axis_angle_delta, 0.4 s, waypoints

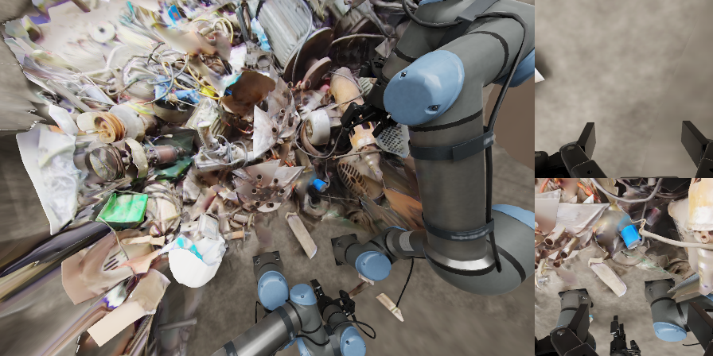R 490 -115 437, -45 6 -89, -14 -99 0, 88. L -118 13 77, -1 0 -100, -98 -18 0, 79. Camera 385 222 913, 7 -10 -99, -18 -98 9

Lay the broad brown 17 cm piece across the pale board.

right position: 0.0 0.0 0.0; rotation: -0.45 0.61 -0.65 0.1
left position: -2.7 -12.2 5.9; rotation: -0.01 -0.02 -1.00 20.5; gripper: 7.8
